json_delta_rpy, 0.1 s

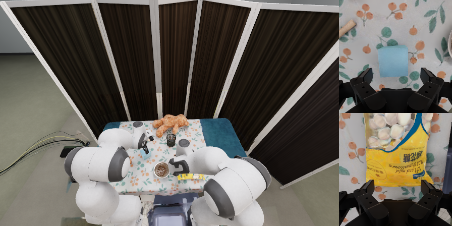R 310 -110 106, 1 0 -100, -100 -1 -1, 85. L 442 184 125, 0 -1 -100, -85 -53 1, 85. Camera -120 -7 1131, 70 -2 -71, -2 -100 1

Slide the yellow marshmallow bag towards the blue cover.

{"right": {"position": {"x": -0.2, "y": -3.0, "z": -5.5}}, "left": {"position": {"x": 0.1, "y": -0.4, "z": -0.5}}}
